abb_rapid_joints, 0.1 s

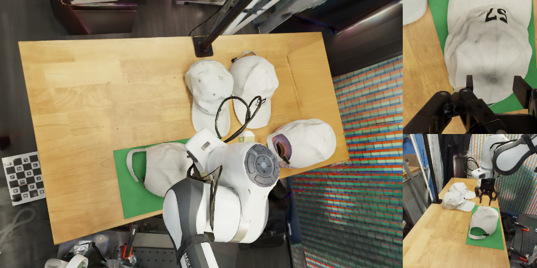R joints -15 -13 21 -147 7 135 -98, 430 40 174, 0 0 -100, -99 -13 0, 50. Camera 383 292 886, 19 -35 -92, 15 -91 38
MoveAbsJ [-15.5,-13.0,21.0,-147.3,7.1,135.1,-97.7], vmax, fine, tool0;
g_MoveTo 50.0;

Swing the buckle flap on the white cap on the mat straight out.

MoveAbsJ [-15.2,-13.6,20.9,-146.9,7.5,134.2,-97.8], vmax, fine, tool0;
g_MoveTo 50.1;
